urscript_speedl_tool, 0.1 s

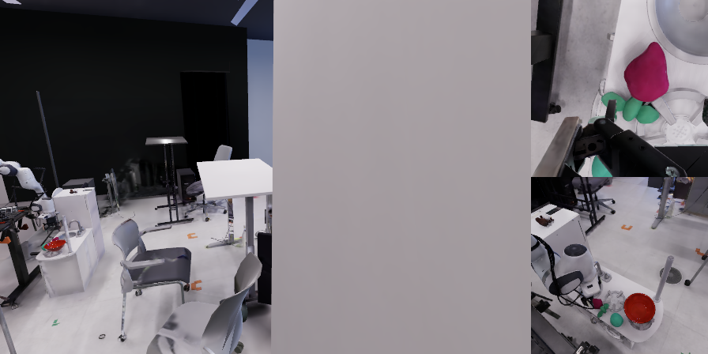R -2018 1178 2315, -2 100 1, 87 1 50, 80. Camera 1281, 0 26 96, 100 0 0

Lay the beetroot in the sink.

speedl(in_tool([0.003, -0.005, 0.032, -0.02, 0.01, 0.06]), a=5)
rq_move(24)
